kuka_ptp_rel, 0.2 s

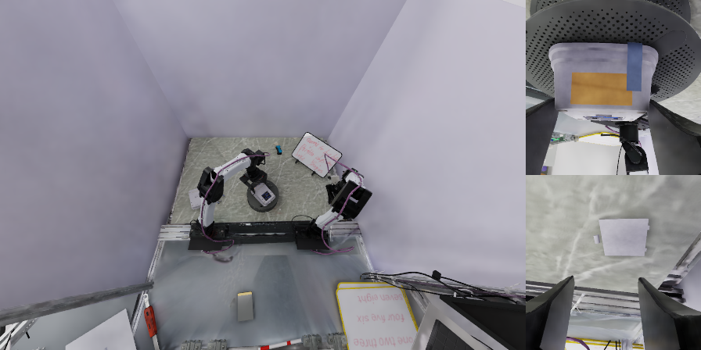R joints -36 97 61 -57 -1 -47, 189 -469 57, -2 5 -100, 19 -98 -5, 59. L joints -39 117 100 -76 12 -83, 248 13 121, -16 -14 -98, 68 -73 -1, 84. Camera -160 12 972, 50 -3 -87, 1 -100 3

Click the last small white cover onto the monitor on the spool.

R: PTP_REL {A1 0.17, A2 0.30, A3 -0.95, A4 1.62, A5 -0.35, A6 0.16}
R: GRIP(59.9)
L: GRIP(42.5)
